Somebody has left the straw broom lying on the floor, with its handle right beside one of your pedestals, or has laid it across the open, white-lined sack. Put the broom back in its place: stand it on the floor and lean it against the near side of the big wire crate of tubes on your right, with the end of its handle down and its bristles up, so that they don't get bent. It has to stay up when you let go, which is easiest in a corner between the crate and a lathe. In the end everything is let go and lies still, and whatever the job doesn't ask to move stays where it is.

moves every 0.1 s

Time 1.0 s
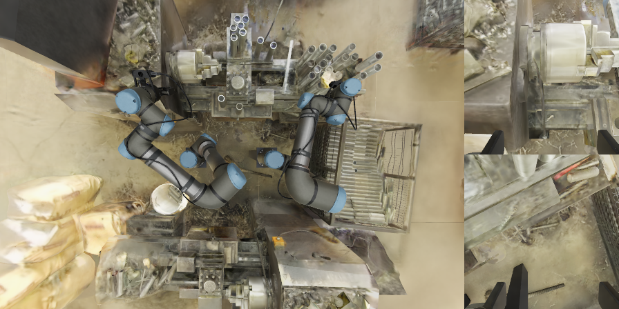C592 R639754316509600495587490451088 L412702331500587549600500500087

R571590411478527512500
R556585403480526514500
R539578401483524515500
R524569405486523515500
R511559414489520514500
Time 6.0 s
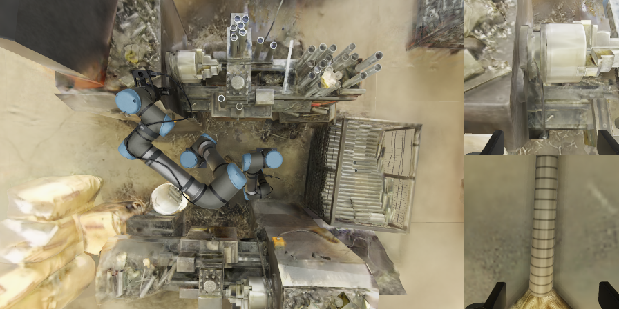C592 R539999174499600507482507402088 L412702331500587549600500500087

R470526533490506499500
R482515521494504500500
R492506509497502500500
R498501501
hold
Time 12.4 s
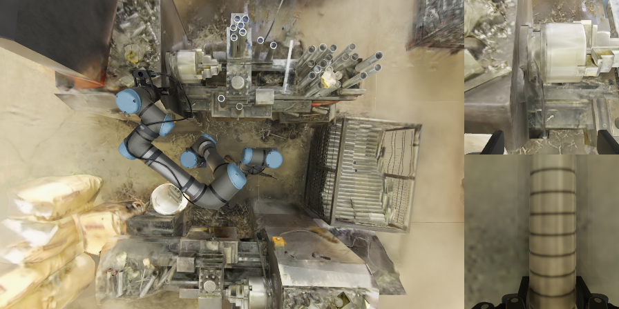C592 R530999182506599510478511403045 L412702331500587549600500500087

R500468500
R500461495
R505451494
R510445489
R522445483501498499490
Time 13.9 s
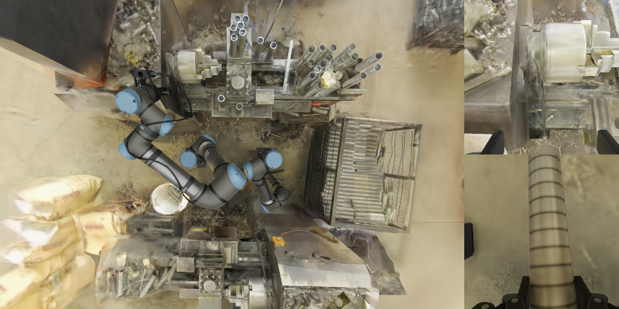C592 R570976168501599513503513401044 L412702331500587549600500500087

R553463492494482502490
R551465492493481501490
R550467492493481500490
R547470493492481500490
R545471494491480500490
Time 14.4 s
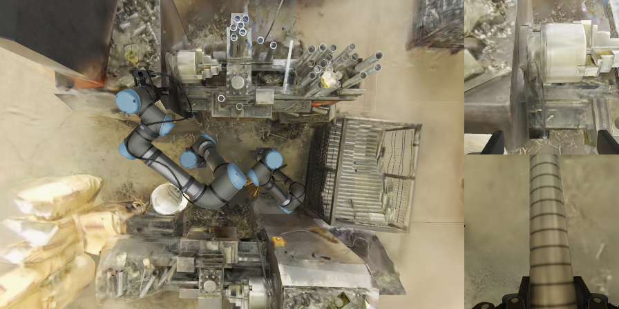C592 R594959165497600501534502406044 L412702331500587549600500500087

R542473494490480499490
R541473494490481499490
R540475494490481498490
R539475494490481499490
R538475493490481498490
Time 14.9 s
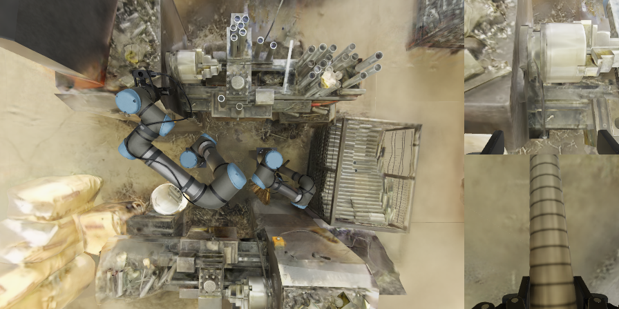C592 R612948162501599485560487421044 L412702331500587549600500500087

R537475493489482498490
R536474493489482498490
R535475494488482498490
R535473493488483498490
R534474494488483498490
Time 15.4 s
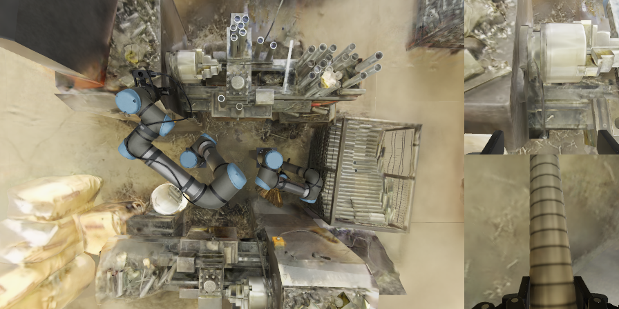C592 R627937160510595469579473444044 L412702331500587549600500500087

R533472493488483498490
R532472493487483498490
R531470492486484498490
R530470493486484499490
R529468493485485499490
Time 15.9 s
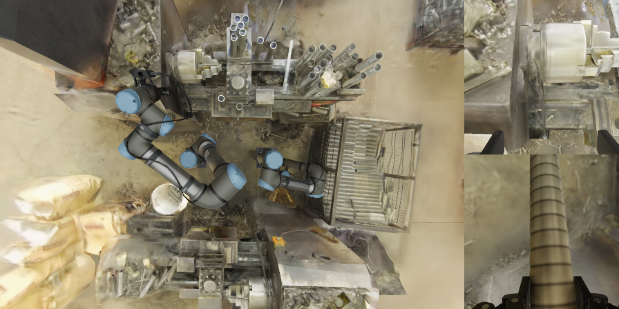C592 R641924157522586455589463473044 L412702331500587549600500500087

R528467493485485499490
R526465492484486499490
R525465491484486499490
R522463491483487500490
R520462491482488500490
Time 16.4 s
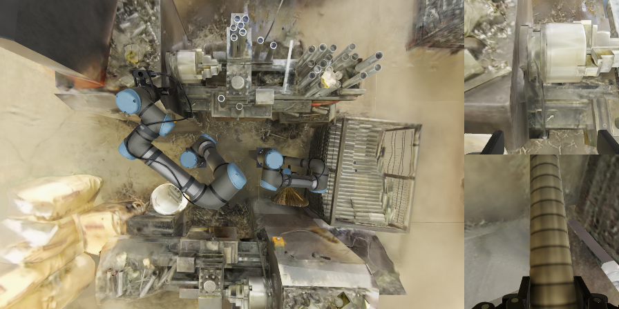C592 R652909153534573440591459503044 L412702331500587549600500500087

R517460491482489501490
R515460490481490501490
R508475494488494501490
R505488497494497500490
hold
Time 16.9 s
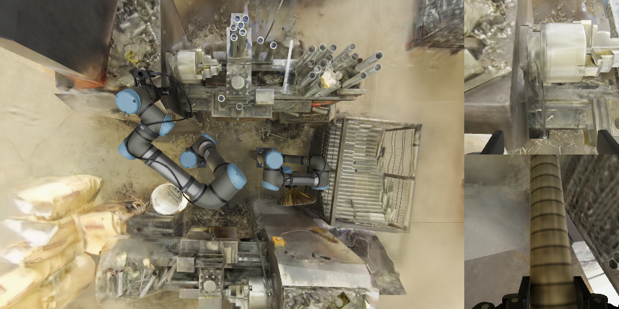C592 R656897150540561432591463521044 L412702331500587549600500500087

hold
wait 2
R503503502500499500490
R513510506500495502490
R528520513500489505490
R544528520500483508490
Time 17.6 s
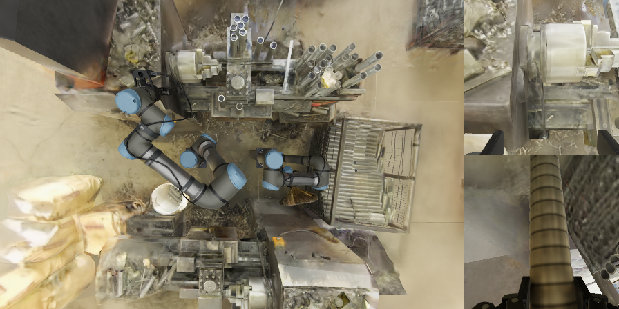C592 R663902153544562435590466528044 L412702331500587549600500500087

R556534527500478509490
R566538534499473510490
R573539539497470510490
R578536544495467510490
R580531547494466508490
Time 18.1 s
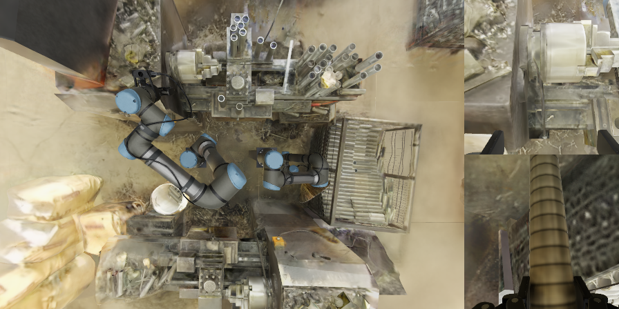C592 R694918169559568456572481566044 L412702331500587549600500500087

R579526550493466507490
R576521550492467505490
R569515549492469504490
R561510544492472502490
R549506538493476501490
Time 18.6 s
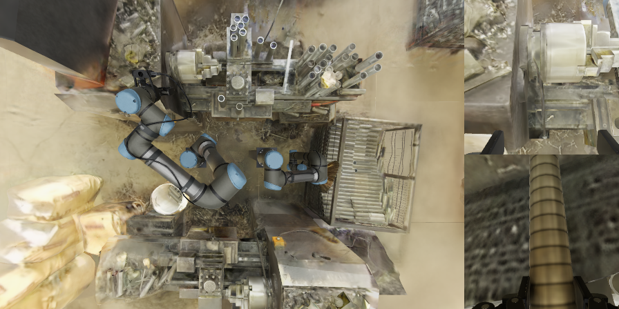C592 R726926191570568479534494594044 L412702331500587549600500500087

R537503529495482501490
R522502519497489501490
R510501509499495500490
R505498503
hold
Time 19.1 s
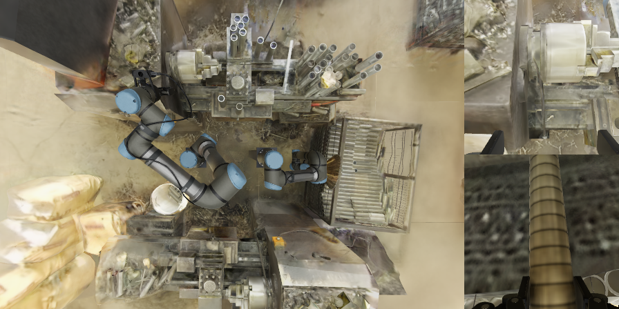C592 R733926197572568487520498598044 L412702331500587549600500500087

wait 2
R502500500
R502500500
R503501500
R502502500
R503502500
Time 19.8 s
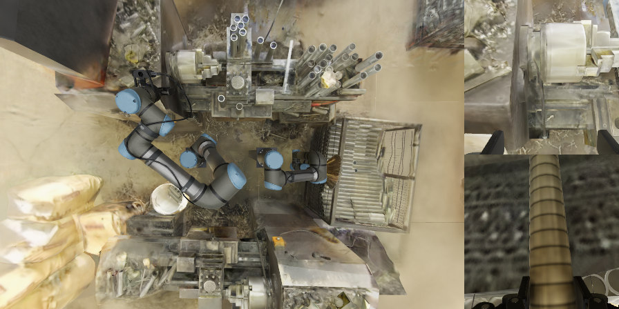C592 R734926197573567487520498598044 L412702331500587549600500500087

R502502500
R502502500
R502502500
R503502500
R502502500
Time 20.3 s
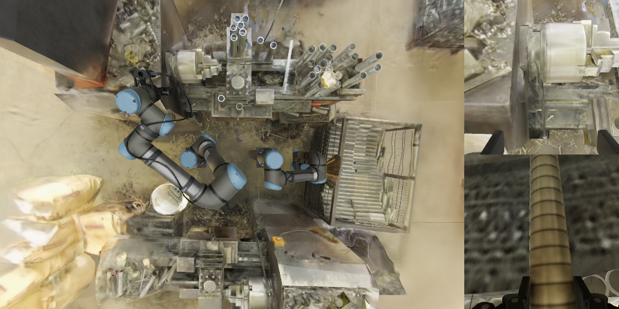C592 R735927197573567487520498598044 L412702331500587549600500500087

R502502500
R502502500
R503502499
R502502499
R502502499
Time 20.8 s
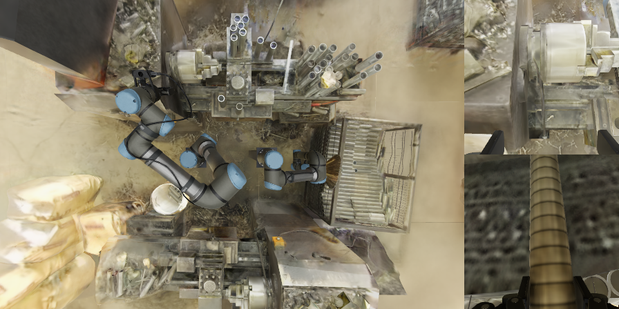C592 R736927197573567487520498598044 L412702331500587549600500500087

R502503500
R503502500
R502502500
R502502500
R503502500
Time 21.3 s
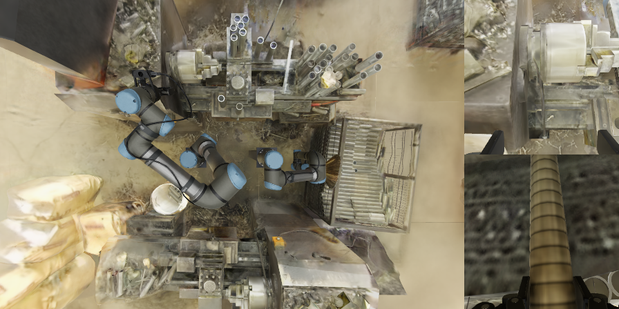C592 R738928197573567487520498598044 L412702331500587549600500500087

R503502500
R500500500
R500500500
hold
hold
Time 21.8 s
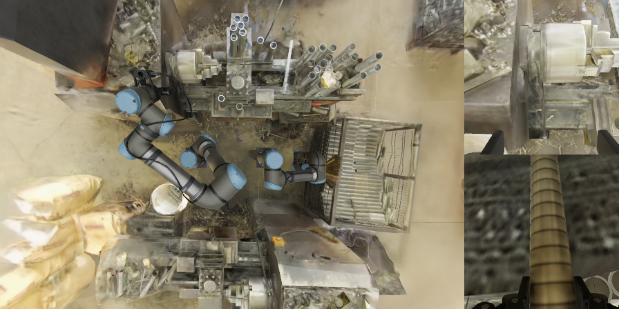C592 R738928197573567487520498598044 L412702331500587549600500500087

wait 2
R500498501
R499496502
R498496502500499501490
R499496502501497501490
R499498502501496502490
R499499502501497502490
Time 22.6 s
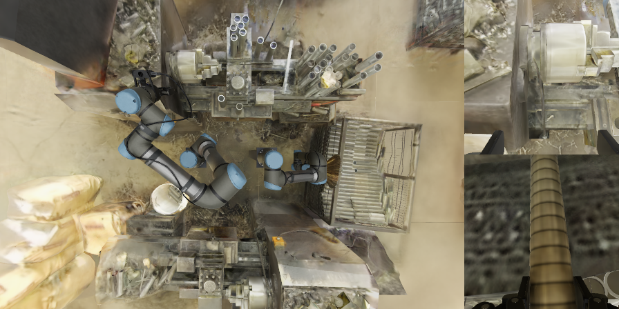C592 R737927197572569489518497598044 L412702331500587549600500500087

R500500502501498502490
R500500501501497502490
R501501500501497502490
R501501500500497502490
hold
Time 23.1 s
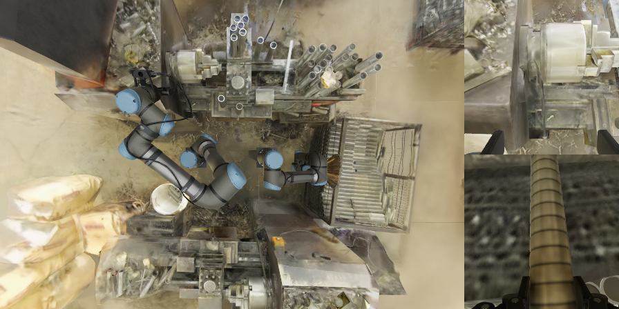C592 R736928198569572493514496599044 L412702331500587549600500500087

hold
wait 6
R500501500
R500502500
R500503500
R498504500
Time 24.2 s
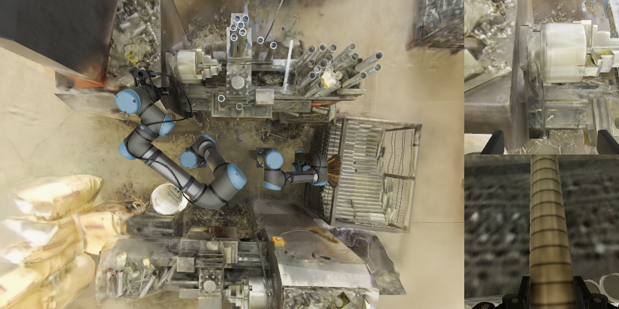C592 R737928198570572493513497599044 L412702331500587549600500500087

R497505500
R498506500
R498506500
R498505500
R497505500
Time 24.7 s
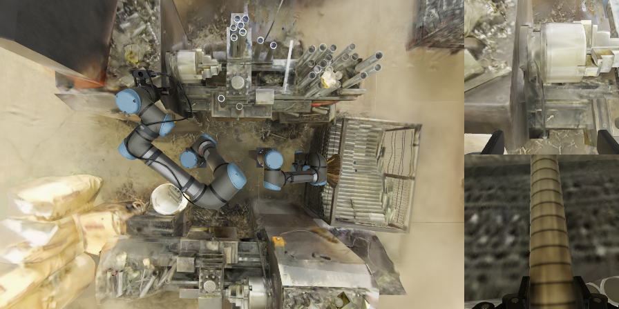C592 R737929198570572493513497599044 L412702331500587549600500500087

R498505500
R500500500
R500500500
hold
hold
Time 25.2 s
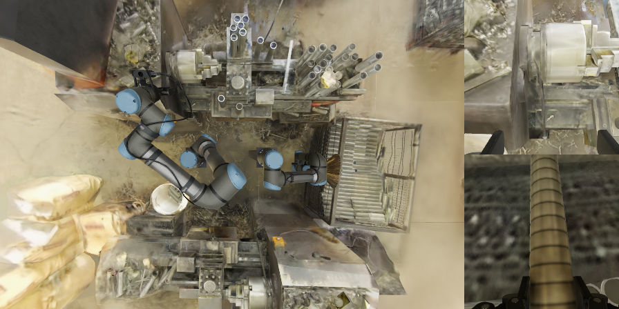C592 R737929198569572493513497599044 L412702331500587549600500500087

hold
hold
R501500500500500499530
R501500500500500499531
R500500500500500499531
R497502500500500501522
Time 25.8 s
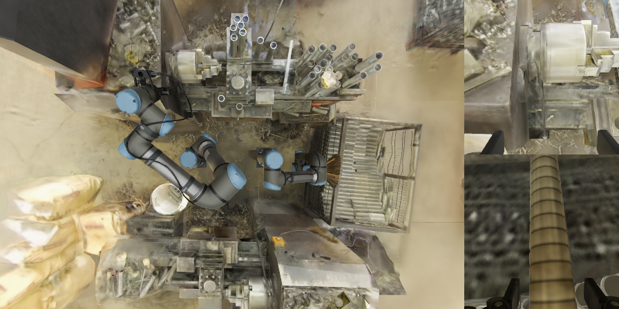C592 R738929198570571493513497599070 L412702331500587549600500500087

R497502500500500501510
hold
hold
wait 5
R487485501
R473470503
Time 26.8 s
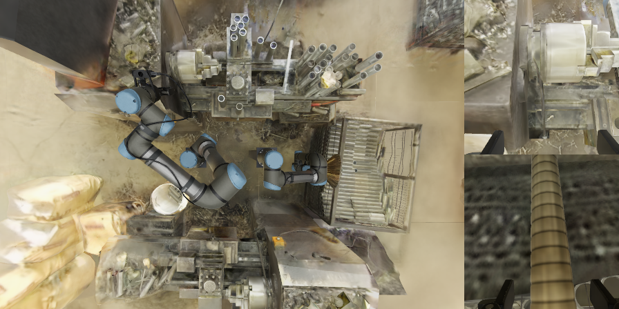C592 R735927198570572493513497599075 L412702331500587549600500500087

R462459504500500500507
R463459504500500500507
R462459504500500500509
R462459504
R462459504500500500506
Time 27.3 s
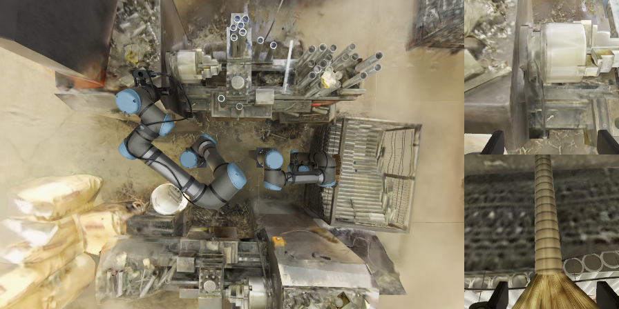C592 R718908200570571493513497599084 L412702331500587549600500500087

R463459504
R476474503
R490489502
hold
hold
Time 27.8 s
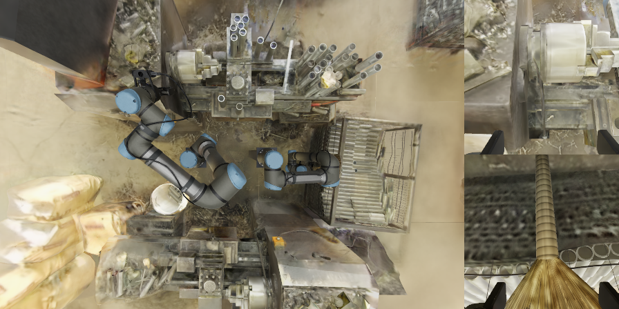C592 R710899200570571493513497599088 L412702331500587549600500500087

hold
hold
hold
hold
hold
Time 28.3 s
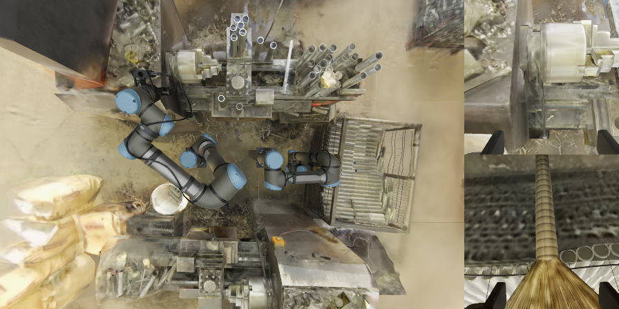C592 R710899201570571493513497599088 L412702331500587549600500500087

hold
hold
hold
hold
hold
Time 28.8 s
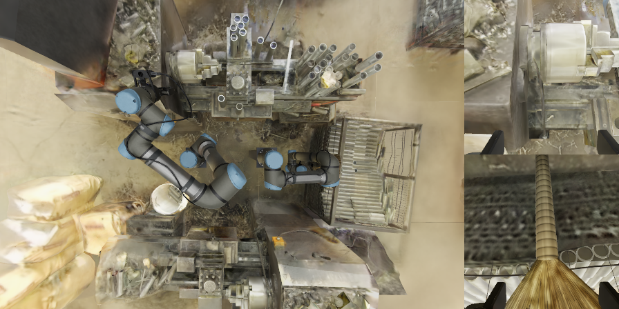C592 R710899201570571493513497599088 L412702331500587549600500500087

hold
hold
hold
hold
hold
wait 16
done
